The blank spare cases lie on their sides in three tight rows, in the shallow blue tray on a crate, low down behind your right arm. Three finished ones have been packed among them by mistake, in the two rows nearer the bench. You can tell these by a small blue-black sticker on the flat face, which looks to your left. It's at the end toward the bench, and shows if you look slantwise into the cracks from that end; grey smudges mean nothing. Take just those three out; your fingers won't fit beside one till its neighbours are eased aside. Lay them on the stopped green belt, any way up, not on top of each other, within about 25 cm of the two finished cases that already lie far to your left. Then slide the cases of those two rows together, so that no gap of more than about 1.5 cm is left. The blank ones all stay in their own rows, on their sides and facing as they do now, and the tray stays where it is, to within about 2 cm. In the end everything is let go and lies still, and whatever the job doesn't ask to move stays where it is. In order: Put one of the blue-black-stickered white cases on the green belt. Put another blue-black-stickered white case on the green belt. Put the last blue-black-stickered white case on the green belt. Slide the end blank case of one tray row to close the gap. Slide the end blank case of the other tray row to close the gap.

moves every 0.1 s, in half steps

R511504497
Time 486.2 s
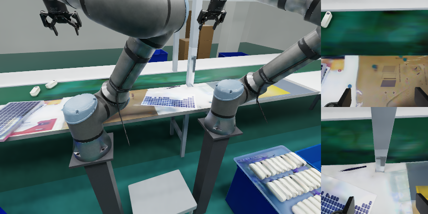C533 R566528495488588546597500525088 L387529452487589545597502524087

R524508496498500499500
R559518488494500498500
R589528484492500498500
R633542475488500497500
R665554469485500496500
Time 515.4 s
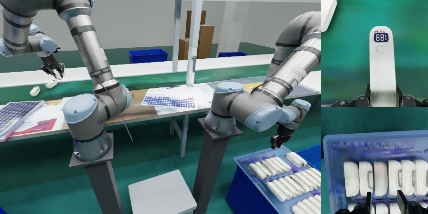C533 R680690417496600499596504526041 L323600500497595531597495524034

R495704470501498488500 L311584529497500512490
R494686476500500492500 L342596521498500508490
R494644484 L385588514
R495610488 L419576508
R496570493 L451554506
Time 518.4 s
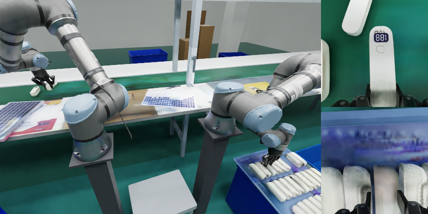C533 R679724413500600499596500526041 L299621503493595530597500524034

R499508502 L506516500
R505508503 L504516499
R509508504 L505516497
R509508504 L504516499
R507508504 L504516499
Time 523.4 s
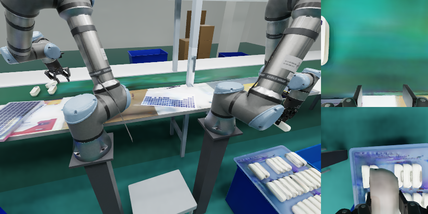C533 R677644429485599496596515524040 L338605495502594533597489523060

R430280595495502517490 L736452458503500480500
R408300608494502523490 L738452458503500480500
R390316620495500526490 L736452458503500480500
R367342631495500528490 L738452458503500480500
R351364637494500530490 L738452458505500481500
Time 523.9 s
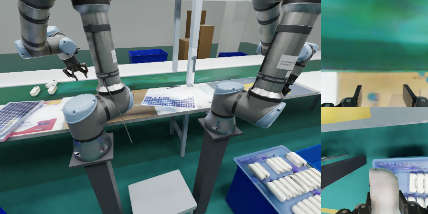C533 R663616445473596493593528522040 L373598489512593535595479523060

R332388636494500530490 L739454457506500479500
R319406633492500529490 L737454456506500479500
R303422620493500527490 L737458454504500478500
R292434607493500527490 L737462454503500480500
R280446592493500525490 L739466455503500480500
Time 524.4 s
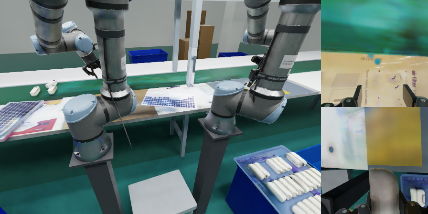C533 R635603465459591490588542521040 L409591483522590537592468522060

R272456575493500525490 L740470453503500480500
R266466559495500526490 L740474451504500478500
R262472548496500524490 L738476450506500479500
R260478535496500524490 L739480448507500475500
R259484528496500522490 L739484448507500473500
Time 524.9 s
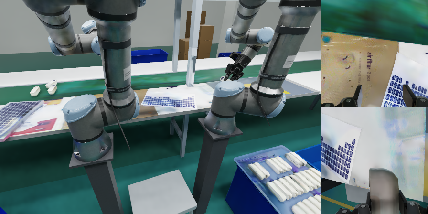C533 R600599475448584487582554520040 L445587476531586540588458521060

R258488518496500522490 L741488447508500471500
R255492511496500522490 L741492447506500469500
R255496505494500521490 L742496445506500469500
R256498501495500519490 L740498444507500467500
R256498499495500519490 L738504442507500467500
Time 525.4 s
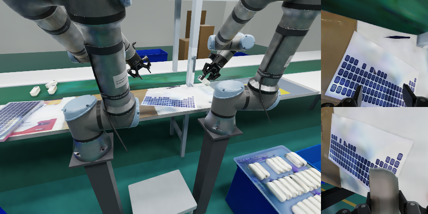C533 R563599477439578485576563518040 L481585469544579543580444520060

R259498497497500520490 L736508441507500467500
R280498497497500520490 L717510445506500470500
R301496496497500518490 L695512449505500472500
R344498495496500514490 L653510459504500478500
R382498494497500510490 L616510468504500485500
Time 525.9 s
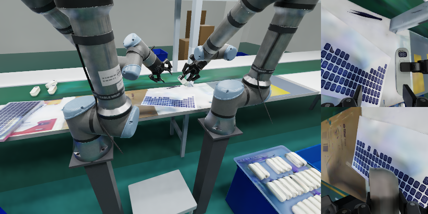C533 R532599477432572484570570517040 L512587461555570545571432518060

R425498495498500508490 L575506480503500490500
R455498497 L544504489502500494500
R478498498 L524502494
R490498499 L511502497
R494498498 L506500500
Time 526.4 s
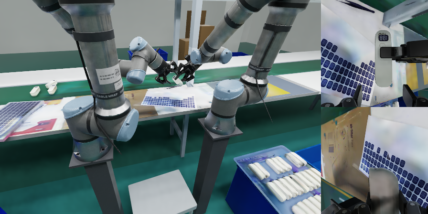C533 R525599477431570483568571516040 L519587459558568546569430517060

hold
hold
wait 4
L506510508
L517518515
L537540532
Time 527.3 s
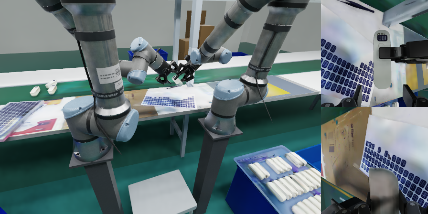C533 R524599477430570483568572516040 L520588460558568546569430517060

L556558546
L558560548
L555558543
L539542531
L524526519
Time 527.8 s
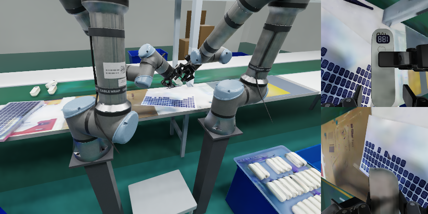C533 R525599477430570483568572516040 L528596466558568546569430517060

L514514510500500500460
L507508504500500500460
L504504501500500500460
hold
L500500500500500500460
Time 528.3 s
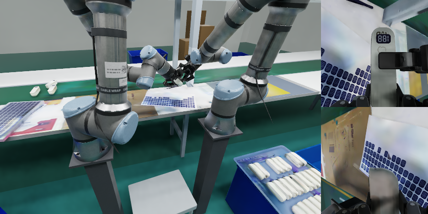C533 R525599477430570483568572516040 L529597467558568546569430517034

L500500500500500500466
L500500500500500500466
L500500500500500500466
hold
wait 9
R500498500500500500519
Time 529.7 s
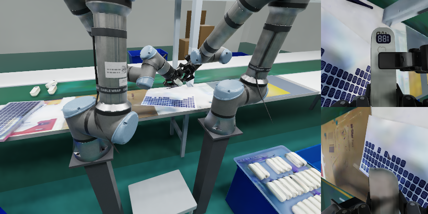C533 R525599477430570484568572516040 L529597467558567546569430517034

R502498501500500500519
R510490503500500500519
R517482505500500500519
R547460510500500500519
R573444513500500500507
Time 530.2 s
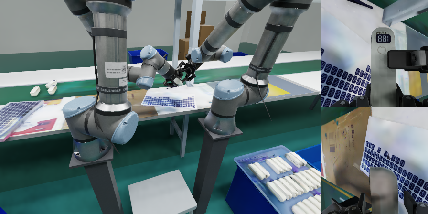C533 R527596477430570483568572516059 L529597467558567546569430517034

R610446512501500496500
R641456508502498492500
R679472501503498488500 L487498501
R708486496504498486500 L477498502499500502490
R728494491504498485500 L447494505498500506490
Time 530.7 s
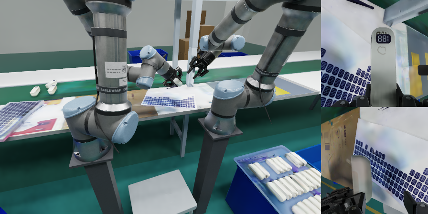C533 R549591479434573484571568517059 L528597467557568546569430517034

R739498488504500485500 L421490509497502510490
R746502485503500482500 L379486512496502514490
R749506482503500482500 L345482516495500517490
R750512476503498482500 L317480519494500521490
R750516470503498482500 L299478520496500524490
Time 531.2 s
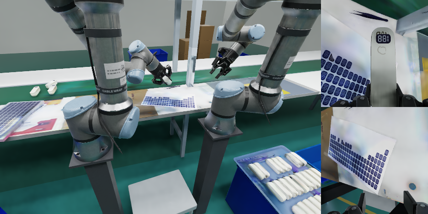C533 R586591478441579486577561519059 L509595470552573544574436519034

R747522457503498482500 L290480522495500526490
R745526446503498482500 L283482522495500526490
R741532432503498482483 L281484526493500525490
R737538421503498480483 L281486526493500525490
R729546405503500480483 L280488530493500525490
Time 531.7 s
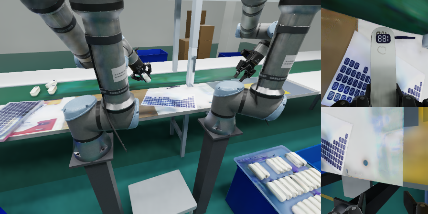C533 R622595470449585488583552521056 L476593474541581542582447521034

R724552393504500478490 L279488531493502525490
R714558378504500478489 L278490533493502525490
R706564367504498476500 L278492535493502525490
R694574356504498476500 L277496537494500523490
R688582350504498478500 L279498540496500524490
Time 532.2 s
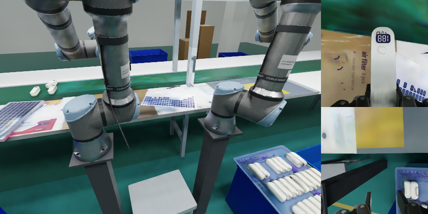C533 R654603453460591490588541523041 L443592479531587539589459522034

R676596347504498478500 L278502542494500521490
R668608345504500478500 L278504542494500521490
R655626348504500476500 L278508544494500521490
R646642350506500477500 L277510546494500521490
R629660354506498479500 L279514548494500521490
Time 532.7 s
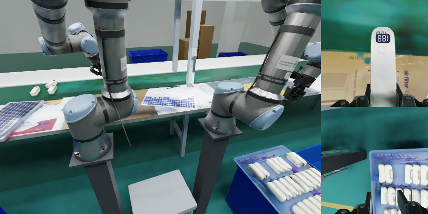C533 R680619431472596493593529524041 L410593486520591536593470523034

R618674357506498479500 L278516550494500521490
R604688364504498478500 L280518550494500521490
R594698369504498478500 L280520552496500524490
R579708378503500480500 L279522554496500524490
R569716384503500480500 L279522554496500524490
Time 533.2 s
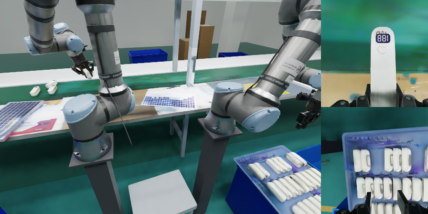C533 R697647412483599496595517526041 L377596494510594534595481524034

R560720389505500481500 L279522554494500521490
R555724392505500481500 L279522554494500521490
R550726395505498481500 L281528555494500521490
R549728397505498481500 L282532553494500523490
R545732406503498482500 L291552547494500521490
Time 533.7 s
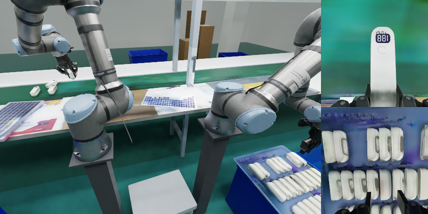C533 R707680396494600499596506526041 L344600502499595531597493524034

R539734415502500484500 L301570541495500517490
R527720435501500488500 L332584533496502514490
R516704453502500494500 L362594524498502508490
R506664469 L399582515
R499628481 L430570509
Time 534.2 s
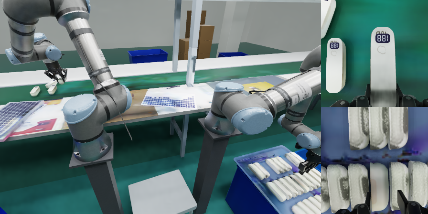C533 R712710387500600500596500526041 L321611507493595530597500523034

R497584489 L457548505
R493552494 L474528504
R493530496 L487516503
R492518498 L493508502
R492512498 L496504501
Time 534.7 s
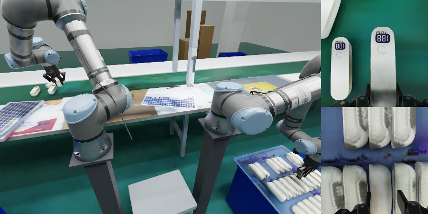C533 R712718386500600500596500526041 L317616507493595529597500523034

R494510498
R494508498
R496504499
hold
hold
